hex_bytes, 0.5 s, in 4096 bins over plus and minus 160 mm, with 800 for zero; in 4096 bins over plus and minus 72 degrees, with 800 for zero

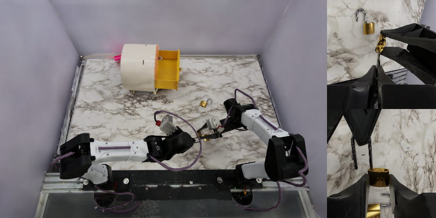R 173 846 342, -90 39 -18, -29 -24 92, 31. L 128 819 306, 50 59 64, 59 -77 25, 4. Camera 962, 0 87 49, 100 0 0

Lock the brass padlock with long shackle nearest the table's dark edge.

7FA7FC800800800800FFF7F88017E574E803A1FFFF
